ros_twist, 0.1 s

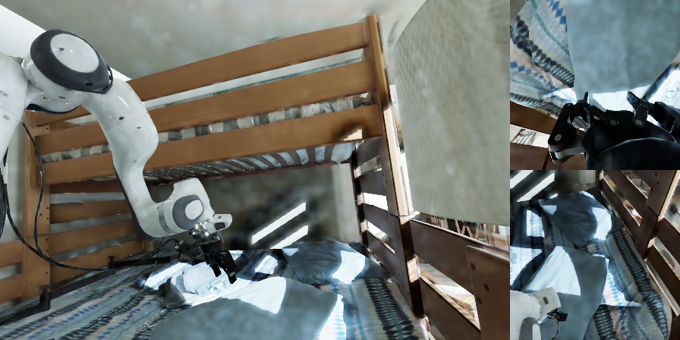R 436 367 237, 31 15 -94, -44 90 0, 87. Camera 377 -393 502, 24 97 10, 97 -23 -9

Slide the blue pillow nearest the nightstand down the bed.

finished: true
